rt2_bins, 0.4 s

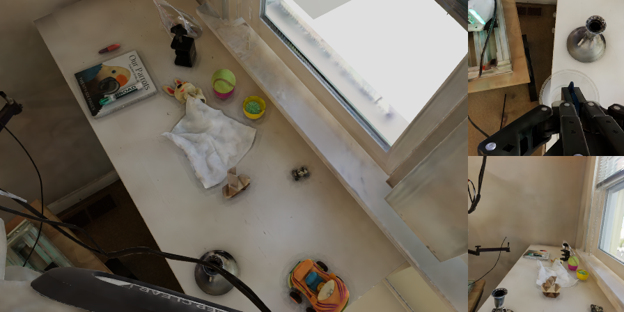R 199 -408 201, 7 51 -86, 98 -19 -3, 7. Camera 234 -392 812, 33 30 -90, 65 -76 -1

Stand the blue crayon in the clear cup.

0 128 129 126 128 130 128 255
